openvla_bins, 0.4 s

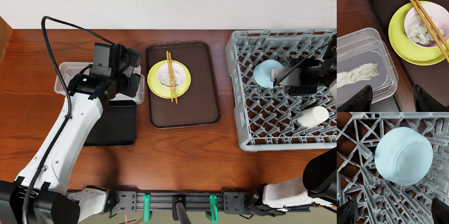R 413 -116 689, -1 -13 99, -3 -99 -13, 69. L -118 -108 667, 22 -25 94, 93 35 -12, 39. Camera 792, 0 -33 -94

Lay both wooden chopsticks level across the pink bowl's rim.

128 128 128 128 128 128 197 127 128 128 128 129 129 111
